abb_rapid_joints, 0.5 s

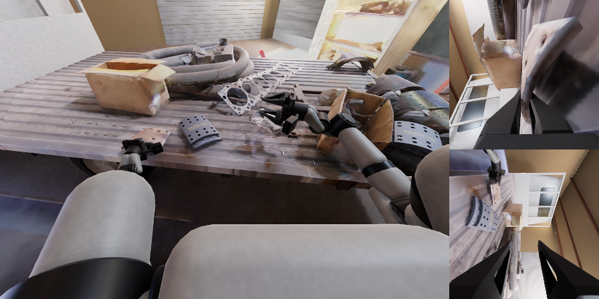R joints -14 38 -5 -104 -32 -58 -20, 540 -76 264, 33 95 -1, 1 1 100, 46. L joints 12 21 26 -101 -67 -13 -14, 584 444 60, 96 18 -22, -21 -5 -98, 12. Torso joints 440. Base. Camera 65 61 536, 70 0 -72, 0 -100 0
T_ROB_R: MoveAbsJ [-14.0,38.3,-5.3,-103.5,-31.8,-58.3,-20.0], vmax, fine, tool0;
T_ROB_R: g_MoveTo 45.6;
T_ROB_L: MoveAbsJ [12.4,21.2,26.3,-100.9,-66.5,-12.7,-14.1], vmax, fine, tool0;
T_ROB_L: g_MoveTo 11.6;
Set_torso [440.0];
Set_base [0.0,0.0,0.0];

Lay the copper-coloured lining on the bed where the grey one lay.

T_ROB_R: g_MoveTo 46.3;
T_ROB_L: MoveAbsJ [12.3,21.2,26.0,-100.8,-66.9,-12.9,-14.1], vmax, fine, tool0;
T_ROB_L: g_MoveTo 0.0;
